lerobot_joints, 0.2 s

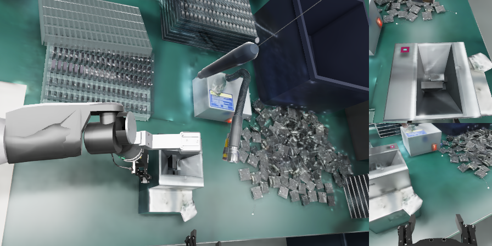R joints -60 9 28 -137 21 21 13, 291 -334 124, 86 1 -50, 1 -100 0, 70. L joints -38 14 58 -96 -30 67 -14, 408 -118 93, 24 -53 -81, -91 -42 1, 70. Camera 123 88 860, 48 -28 -83, 35 -81 47
{"right_j1.pos": -60.0, "right_j2.pos": 8.8, "right_j3.pos": 28.1, "right_j4.pos": -136.7, "right_j5.pos": 21.1, "right_j6.pos": 20.6, "right_j7.pos": 12.9, "right_grip.pos": 99, "left_j1.pos": -37.8, "left_j2.pos": 13.8, "left_j3.pos": 57.9, "left_j4.pos": -95.9, "left_j5.pos": -29.5, "left_j6.pos": 67.3, "left_j7.pos": -13.6, "left_grip.pos": 100}

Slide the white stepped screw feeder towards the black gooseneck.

{"right_j1.pos": -60.0, "right_j2.pos": 8.8, "right_j3.pos": 28.1, "right_j4.pos": -136.7, "right_j5.pos": 21.1, "right_j6.pos": 20.6, "right_j7.pos": 12.9, "right_grip.pos": 100, "left_j1.pos": -38.9, "left_j2.pos": 11.5, "left_j3.pos": 58.1, "left_j4.pos": -94.8, "left_j5.pos": -29.7, "left_j6.pos": 67.4, "left_j7.pos": -12.5, "left_grip.pos": 100}
